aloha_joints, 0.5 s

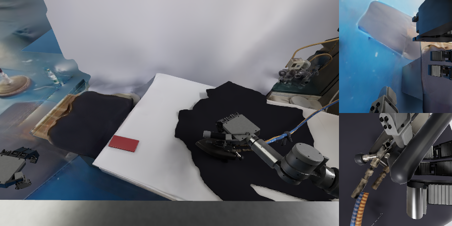R joints -91 57 -146 116 124 38 64, 448 -264 129, -1 0 -100, -99 11 1, 21, tips -60 -77 126, -66 -109 132, -37 -113 120, -6 -90 63. L joints -51 -78 -140 90 -127 -49 -56, 310 624 70, -8 12 -99, 91 41 -2, 86, tips -59 65 140, -76 159 130, -55 188 129, -11 105 32. Torso joints 96. Base. Camera 58 -1 775, 64 0 -76, 0 -100 0
[-0.892, -1.354, -2.441, 1.571, -2.221, -0.859, -0.980, 0.67, -0.059, 0.065, 0.140, -0.076, 0.159, 0.130, -0.055, 0.188, 0.129, -0.011, 0.105, 0.032, -1.585, 0.996, -2.549, 2.031, 2.166, 0.671, 1.120, 0.17, -0.060, -0.077, 0.126, -0.066, -0.109, 0.132, -0.037, -0.113, 0.120, -0.006, -0.090, 0.063, 0.096, 0.000, 0.000, 0.000]

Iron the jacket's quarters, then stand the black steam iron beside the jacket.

[-0.892, -1.354, -2.441, 1.571, -2.221, -0.859, -0.980, 0.67, -0.058, 0.066, 0.140, -0.075, 0.159, 0.130, -0.055, 0.187, 0.129, -0.011, 0.105, 0.032, -1.574, 0.998, -2.478, 1.967, 2.169, 0.663, 1.145, 0.00, -0.060, -0.077, 0.126, -0.066, -0.109, 0.132, -0.037, -0.113, 0.120, -0.006, -0.090, 0.063, 0.096, 0.000, 0.000, -0.001]
